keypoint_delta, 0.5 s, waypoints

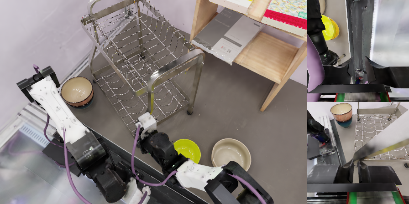R -59 879 385, -57 31 76, 80 3 60, 12. L -75 831 200, 53 84 -5, -51 27 -81, 35. Camera 984, 0 86 51, 100 0 0

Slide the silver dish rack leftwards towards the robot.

R509494490477501481515502512 L500500500498501496502499504
